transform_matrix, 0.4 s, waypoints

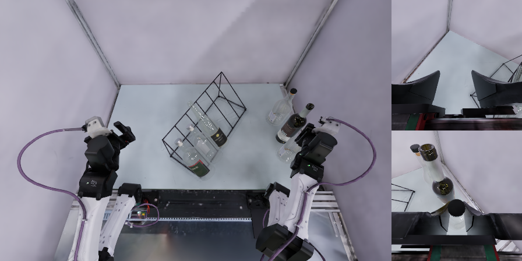R 242 -453 208, 83 -49 -26, -52 -86 -2, 33. L 217 343 264, 92 30 -25, 36 -90 25, 86. Camera -121 11 856, 51 3 -86, 1 -100 -2
right matrix: 0.215 -0.516 0.829 0.242 -0.150 -0.856 -0.494 -0.453 0.965 -0.018 -0.261 0.208; gripper: 0.033
left matrix: 0.147 0.363 0.920 0.217 0.320 -0.898 0.303 0.343 0.936 0.250 -0.248 0.264; gripper: 0.086

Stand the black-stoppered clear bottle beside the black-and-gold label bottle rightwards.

right matrix: 0.234 -0.531 0.814 0.239 -0.152 -0.847 -0.509 -0.455 0.960 -0.005 -0.279 0.203; gripper: 0.000
left matrix: 0.146 0.363 0.921 0.217 0.320 -0.898 0.303 0.343 0.936 0.250 -0.247 0.264
